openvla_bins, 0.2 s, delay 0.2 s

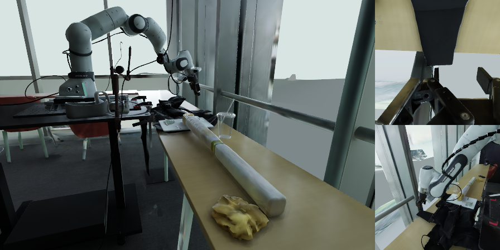R 79 -248 1638, 32 87 38, -34 -27 90, 59. Camera 372, 0 -96 -28

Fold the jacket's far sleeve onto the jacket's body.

133 146 136 133 131 117 172
